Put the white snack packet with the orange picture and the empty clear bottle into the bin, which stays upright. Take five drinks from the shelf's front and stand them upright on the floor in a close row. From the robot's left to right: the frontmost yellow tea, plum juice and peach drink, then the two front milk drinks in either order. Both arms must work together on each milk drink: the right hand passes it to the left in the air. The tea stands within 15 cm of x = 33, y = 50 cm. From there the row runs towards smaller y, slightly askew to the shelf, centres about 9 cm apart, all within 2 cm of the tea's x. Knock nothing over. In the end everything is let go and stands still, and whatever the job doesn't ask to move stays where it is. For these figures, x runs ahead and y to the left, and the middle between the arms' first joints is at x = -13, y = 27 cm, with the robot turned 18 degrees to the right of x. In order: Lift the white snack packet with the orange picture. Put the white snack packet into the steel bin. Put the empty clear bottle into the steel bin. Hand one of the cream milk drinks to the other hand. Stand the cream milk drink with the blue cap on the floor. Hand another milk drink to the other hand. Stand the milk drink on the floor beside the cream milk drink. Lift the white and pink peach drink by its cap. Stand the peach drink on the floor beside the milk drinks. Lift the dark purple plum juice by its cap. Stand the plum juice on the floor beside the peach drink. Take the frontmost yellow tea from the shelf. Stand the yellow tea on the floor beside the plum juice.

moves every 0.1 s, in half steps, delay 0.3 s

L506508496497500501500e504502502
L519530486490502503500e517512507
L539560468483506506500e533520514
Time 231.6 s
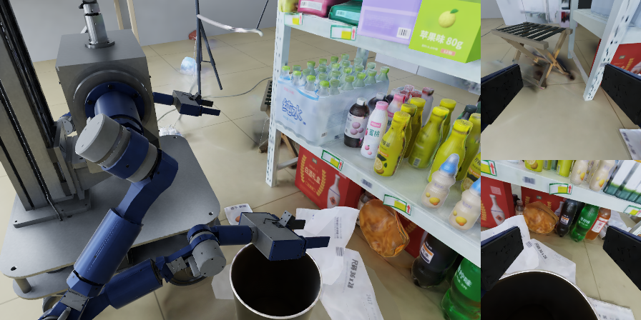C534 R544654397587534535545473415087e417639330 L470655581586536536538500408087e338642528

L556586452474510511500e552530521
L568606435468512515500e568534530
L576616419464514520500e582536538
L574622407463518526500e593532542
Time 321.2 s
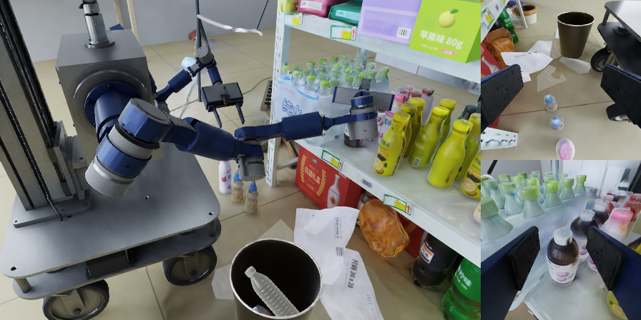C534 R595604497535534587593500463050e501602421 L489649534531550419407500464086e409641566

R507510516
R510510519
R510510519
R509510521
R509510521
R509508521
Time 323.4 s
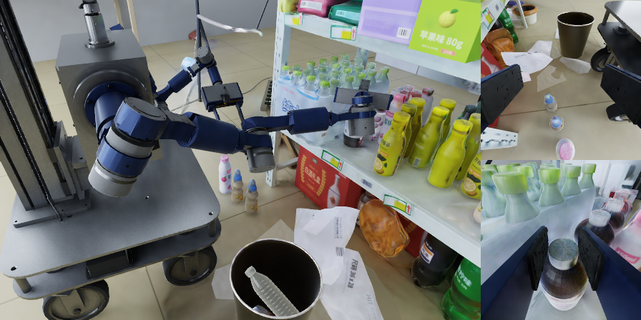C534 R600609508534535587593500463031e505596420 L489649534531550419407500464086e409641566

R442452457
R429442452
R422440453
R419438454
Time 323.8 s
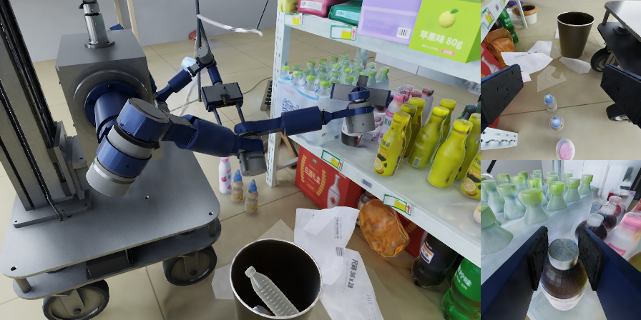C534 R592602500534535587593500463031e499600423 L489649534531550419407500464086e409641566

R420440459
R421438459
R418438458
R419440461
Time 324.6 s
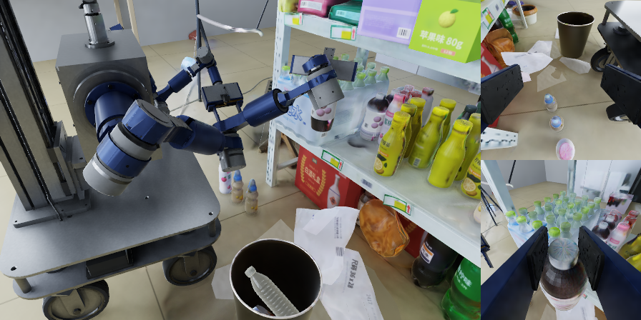C534 R557576481534536587593500463031e488602431 L489649534531550419407500464086e409641566

hold
hold
hold
R497502507499498497490e496506498
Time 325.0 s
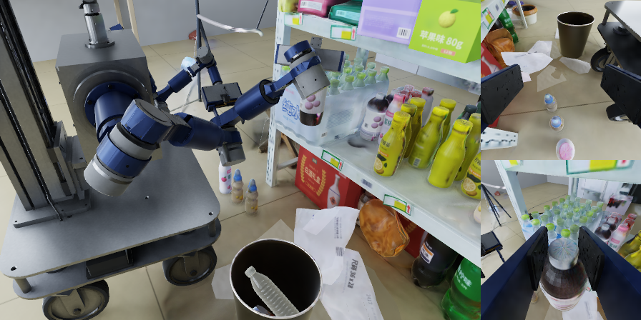C534 R551571479534535587593500463031e486601432 L489649534531550419407500464086e409641566

R491512533499490491490e496522494
R478528565497480486490e493540484
R459552589493472484490e490554477
R437574608494464487490e487566469
R408598620495458491490e479574461
R386618616497456497490e474576457
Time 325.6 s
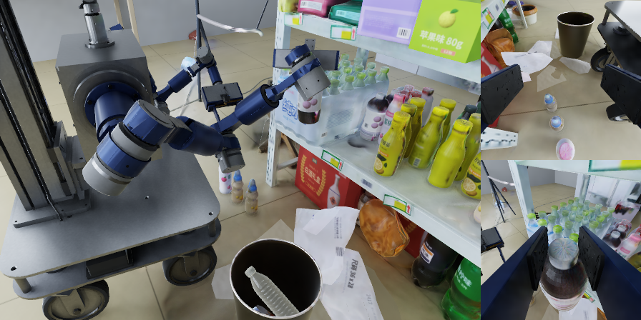C534 R546577492525534590597490476031e485608429 L489649534531550419407500464086e409641566

R366632606498456504490e467574454
R357640587497460512490e466570452
R354636566498466516490e466562452
R369618542498472516490e467550459
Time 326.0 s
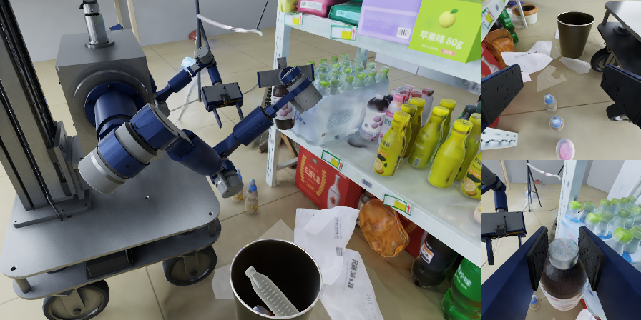C534 R522601516496536593599487509031e480622421 L489649534531550419407500464086e409641566

R397590525498480514490e474536468
R439552512498490510490e484520481
R477520504e494508493
R497502501
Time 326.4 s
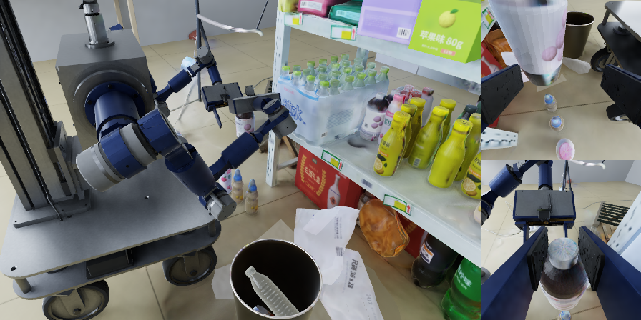C534 R494625527473535589595499530031e474633413 L489649534531550419407500464086e409641566

hold
hold
hold
L506506491
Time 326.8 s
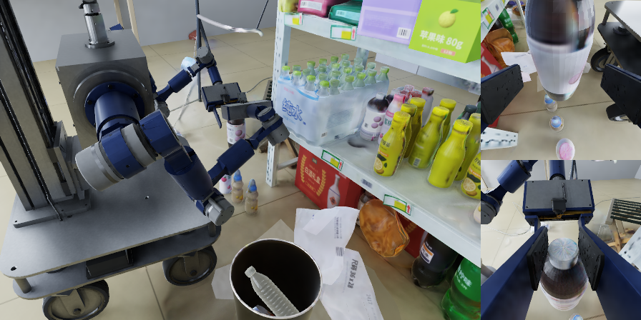C534 R492628527471535589595501531031e473635411 L489649534531550419407500464086e409641566

L509510484
L509512482
L509512482
L508512481
L507510483
L509510482
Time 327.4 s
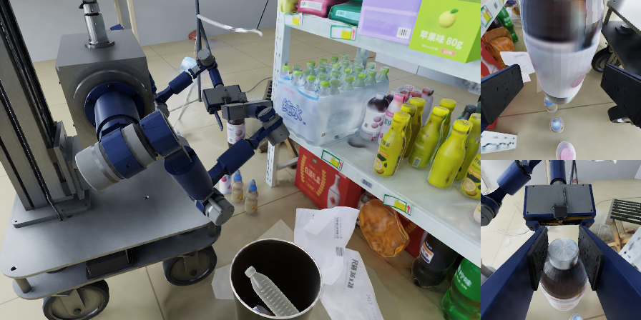C534 R492628527471535589595501531031e473635411 L491652531531550419407499464086e410642564

L509512482
L508512481
L506510481
L506508485
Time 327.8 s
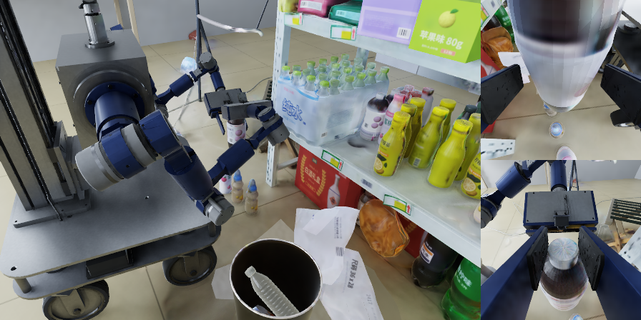C534 R492628527471535589595501531031e473635411 L493654527531550419407499464086e410643562

L505508489
L502504494500500500460
L501500498500500500460
L501500498501500498460
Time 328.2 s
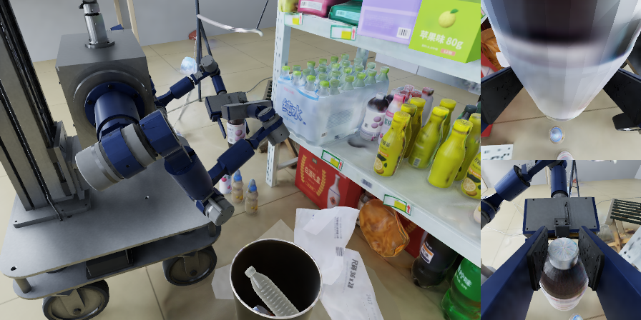C534 R492628527471535589595501531031e473635411 L494656524531550419407499464086e410644560

L500500500501500498460
L500502500500500500460
R500500500500500500532
R500500500500500500532
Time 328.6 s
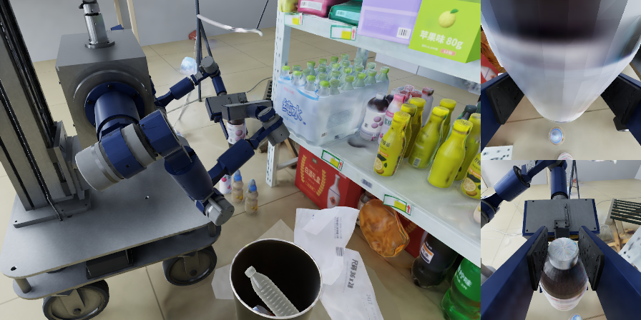C534 R492628527471535589595500531031e473635411 L494656524531550419407500464071e410644559

R500500500501500498521
hold
hold
hold
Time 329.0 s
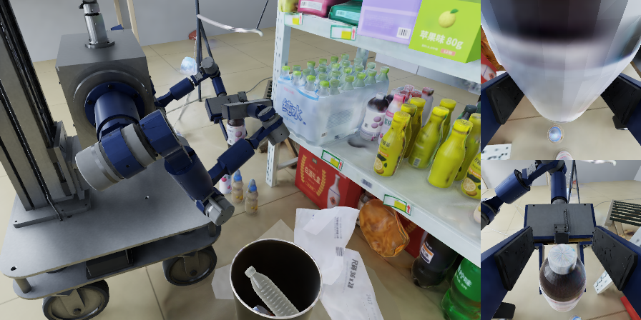C534 R492627528471534589595500531061e473635412 L493658524530551420407499464071e410644559

R502494490 L494492509
R506486481 L487486516
R515474467 L477476530
R525466454 L468466541
R541454441500516500500 L457452558500484500490
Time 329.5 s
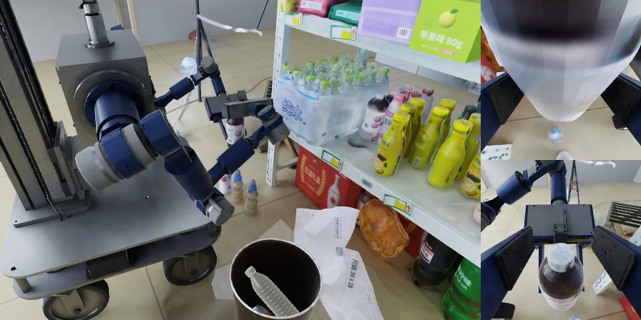C534 R492625526471534589595499531061e474635411 L492656525530551419407499465071e409644561

R554444431500532500500 L447442571500468500490
R560440432501536498500 L443446572502464501490
R564440433501538498500 L444446574500462500490
R565442436500538500500 L447446573500464500490
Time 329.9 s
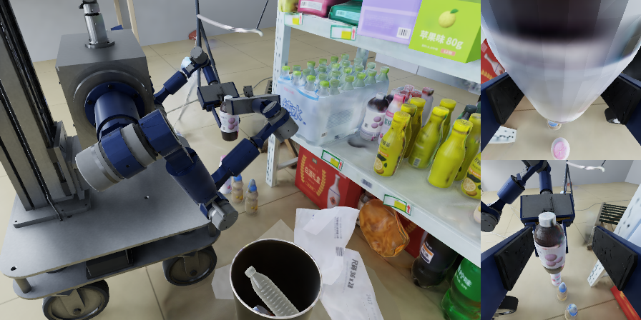C534 R500614514481534592598500520061e476636408 L483645537540551424412499453071e403644565

R567440436501536498500 L445446573501464503490
R540468466499520497500 L468468541500480500490
R510492491 L491492511
hold
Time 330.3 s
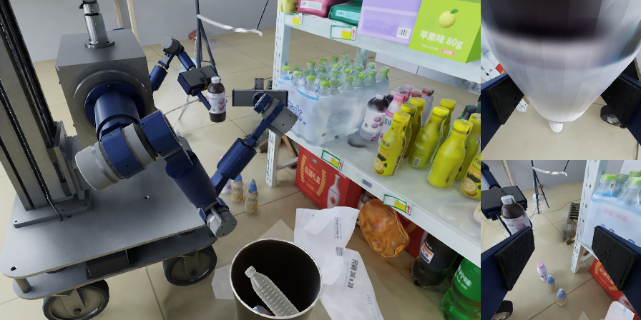C534 R514602500508534594600501492061e477637406 L472633553559551438428499430071e394646567

hold
hold
L504502502e499500497
L510510506496500498490e495502496
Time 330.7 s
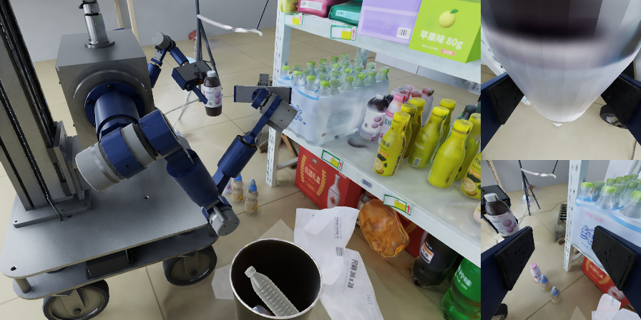C534 R516601498510534594599499489061e478636406 L470632554561551439429499429071e391646568

L518520514493498495490e490506492
L526532521491498494490e488508487
L531548525490498494490e486508486
L534564533490494494490e483508484
L534582538490492494490e480510481
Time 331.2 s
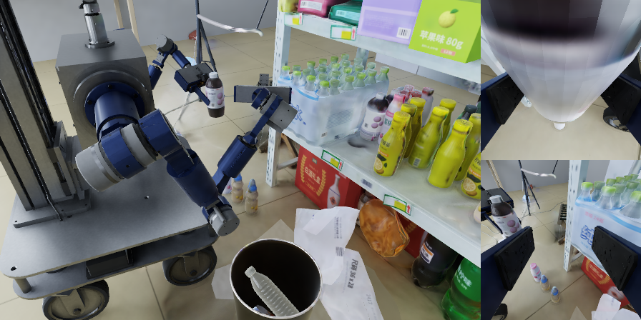C534 R516601498510534594599499489061e478636406 L474636557563546437430499429070e390646566

L528602542491490494490e478510480
L520622541493488497490e477510478
L509636536496486498490e475510477
L495652533499484502490e473508476
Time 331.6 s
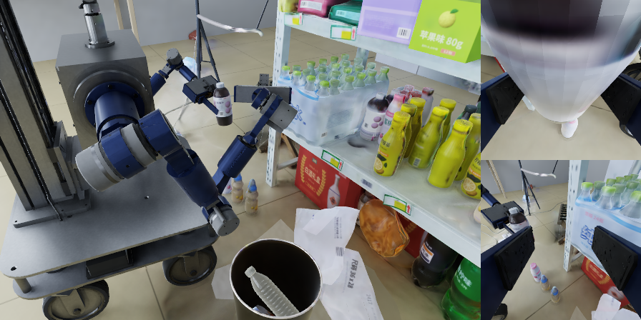C534 R516601498510534594599499489061e478636406 L481653565568538438433498426070e386648562

L478658523502486505490e475508477
L464662514505488509490e477506478
L455656503506490511490e478506480
L446646495506490511490e480504481
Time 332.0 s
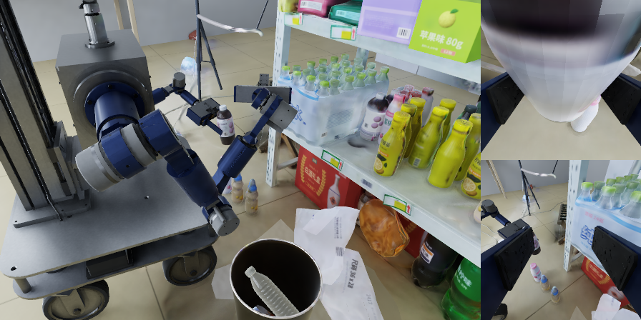C534 R516601498510534594599499489061e478636406 L481685572574539445441498419070e381650557

L445624491506492511490e482504482
L447602487504496510490e486502488
L458574487505498509490e490502492
L476540490e493500495
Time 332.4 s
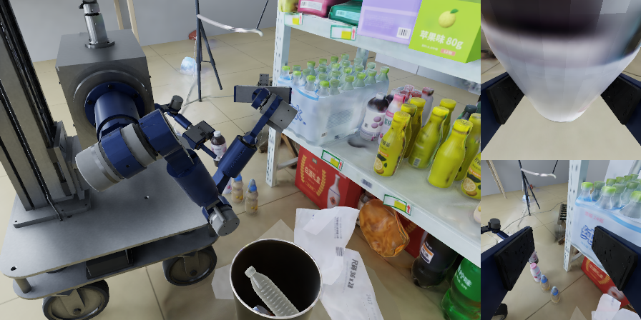C534 R516601498510534594599499489061e478636406 L470715572575547453447499415070e377651554

L491516496e498500499
hold
hold
hold
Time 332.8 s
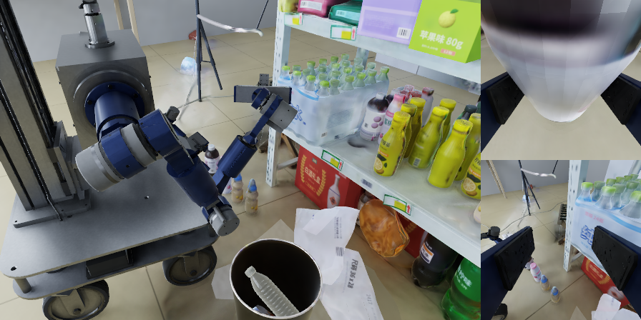C534 R516601498510534594599499489061e478636406 L464726570573551455449499414070e375651552

hold
L502506496
L505516493
L507520492
L507518492
L507518492
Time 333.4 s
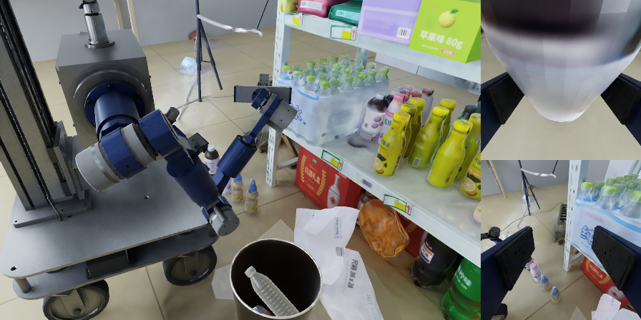C534 R516601498510534594599499489061e478636406 L464728570573551455448499414070e376651552

L507516492
L505514493
L504512495
L503506499500500500517
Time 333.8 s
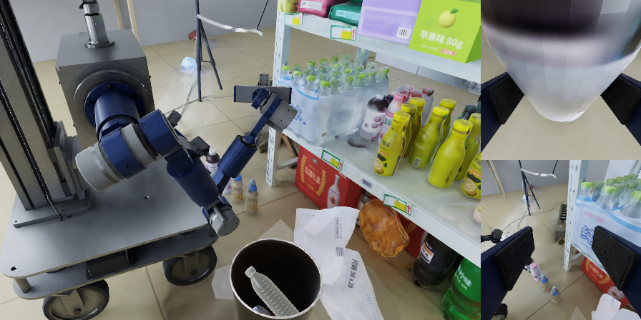C534 R516601498510534594599499489061e478636406 L466731568573551455448499414070e378651553

L500502500500502500517
L498502499500500500511
hold
L498504499
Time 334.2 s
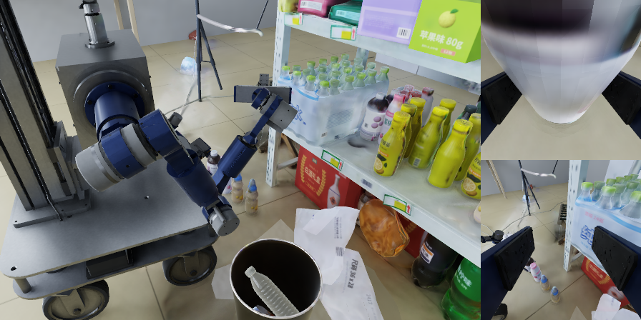C534 R516601498510534594599499489061e478636406 L467732568574550455448499414087e379651553

hold
L491492505
L481486510
L466474519
